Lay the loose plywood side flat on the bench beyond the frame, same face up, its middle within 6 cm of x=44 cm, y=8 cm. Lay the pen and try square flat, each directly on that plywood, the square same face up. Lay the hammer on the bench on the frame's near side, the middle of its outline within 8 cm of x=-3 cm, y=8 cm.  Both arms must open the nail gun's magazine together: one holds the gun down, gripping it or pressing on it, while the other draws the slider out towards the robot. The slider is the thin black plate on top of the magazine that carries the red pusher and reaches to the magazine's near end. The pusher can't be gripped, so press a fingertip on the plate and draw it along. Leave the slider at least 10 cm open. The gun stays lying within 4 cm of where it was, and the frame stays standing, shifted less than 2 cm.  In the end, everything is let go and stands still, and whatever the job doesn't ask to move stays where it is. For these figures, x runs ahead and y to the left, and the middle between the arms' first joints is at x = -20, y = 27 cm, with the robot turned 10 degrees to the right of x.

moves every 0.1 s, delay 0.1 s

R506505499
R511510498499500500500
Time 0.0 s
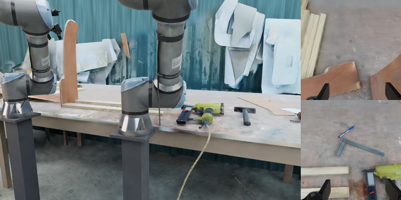C511 R531477558516588545594501466087 L341474632518586547593501463088

R528525494496500501500
R543538492494500502500
R561554488492500503491
R575566485490500504491
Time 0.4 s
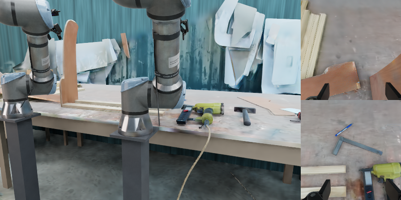C511 R538483557515589542594501466087 L341474632518586547593501463088

R585574482489500504486
R591579481489501504486
R594582479489501504486
R595583479489501504491
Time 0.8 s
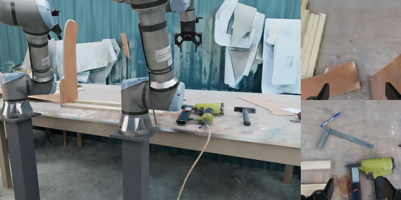C511 R555498554512593535594500466077 L341474632518586547593501463088

R595584478488500505488
R595584478488500505491
R595584479488500505488
R595584479488500504491
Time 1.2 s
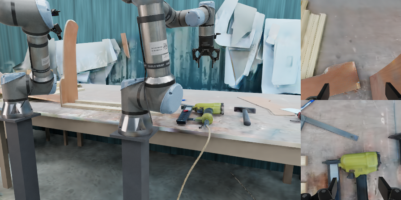C511 R581521548508597524594500465067 L341474632518586547593501463088

R594583480489500504488
R593582481489500504491
R589579482491501503491
R585576484492501503494
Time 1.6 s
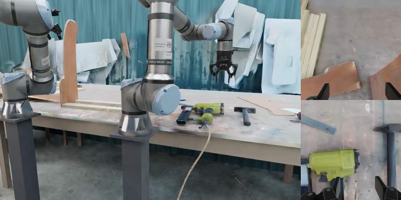C511 R601538545505599516594500465059 L341474632518586547593501463088

R577570487494500502500
R571565489496500501500
R559554492
R548545494
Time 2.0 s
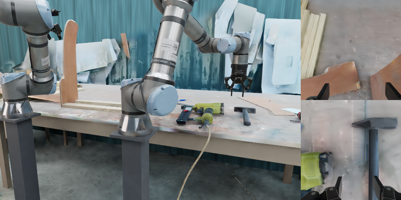C511 R622557541503599510594500465053 L341474632518586547593501463088

R534532496
R523522497
R514513498
R508507499
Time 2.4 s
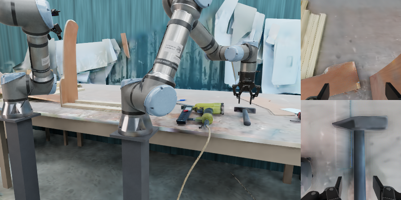C511 R629564540503599509594500465053 L341474632518586547593501463088

R504503499
R503502500
R502501500
hold
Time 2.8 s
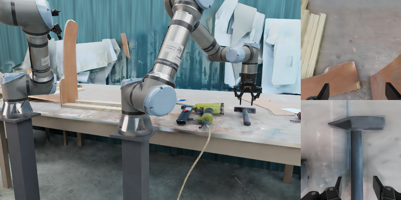C511 R630565540503599509594500465053 L341474632518586547593501463088

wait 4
R500502501
R500504503
R502511507
R503518510
R503523511
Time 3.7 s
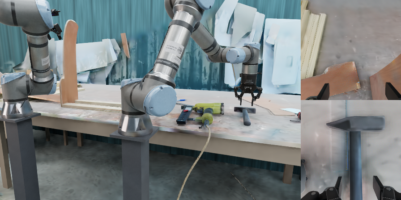C511 R631566541504599509594500465053 L341474632518586547593501463088

R503526511
R502528509
R502528507
R501526505
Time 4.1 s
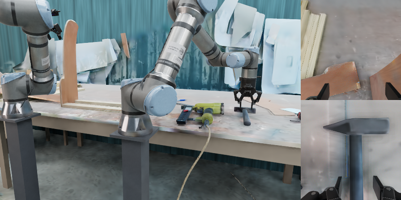C511 R632573543504599510594500465053 L341474632518586547593501463088

R500525503
R499519502
R499514502
R499509501
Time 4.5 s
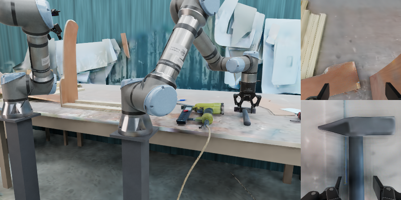C511 R632577544504599510594500465053 L341474632518586547593501463088

R499506501
R498504501500500500460
R498503500500500500460
R498502500500500500460
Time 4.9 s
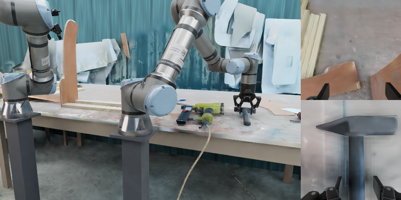C511 R632579544504599510594500465053 L341474632518586547593501463088

hold
R500500500500500501460
R500500500500500500470
R500500500500500501473
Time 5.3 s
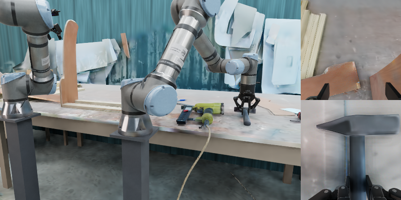C511 R632579544504599510594500465027 L341474632518586547593501463088

R500500500500500500473
R500500500500500500473
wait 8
R500494500
R500489500
R500473500
R500458500
R499440502
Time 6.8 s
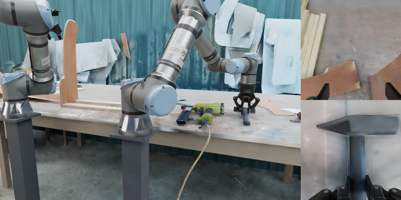C511 R631577544503600509594500465027 L341474632518586547593501463088

R496429502
R484427502501503500490
R474428502501506500490
R454439503501512500490
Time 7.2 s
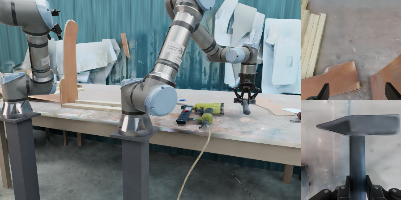C511 R630564544503600509593501464027 L341474632518586547593501463088

R437449504500517499490
R417464504500522499490
R402474504500526499490
R392482503500529499490
